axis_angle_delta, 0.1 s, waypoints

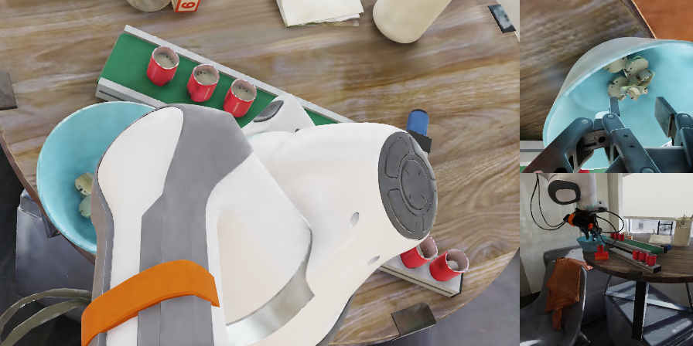R 581 -123 63, 35 33 -88, -13 94 31, 41. Camera 298 0 711, 40 -34 -85, -14 -94 31

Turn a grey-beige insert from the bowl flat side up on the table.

position: 0.3 0.1 -0.2; rotation: 0.46 -0.45 -0.76 1.9; gripper: 4.2
